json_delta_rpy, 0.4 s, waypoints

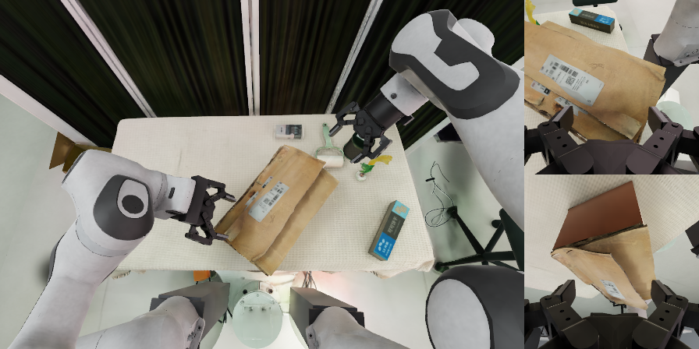R 484 -208 295, -37 53 -76, -83 -56 1, 85. L 285 78 266, -7 -66 -74, -99 11 -1, 85. Camera 178 -16 864, 36 3 -93, 6 -100 -1

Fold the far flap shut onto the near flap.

{"right": {"position": {"x": -0.1, "y": 0.0, "z": 0.1}}, "left": {"position": {"x": -0.3, "y": 8.8, "z": 13.8}, "rotation": {"roll": 0.2, "pitch": 0.2, "yaw": 0.0}}}
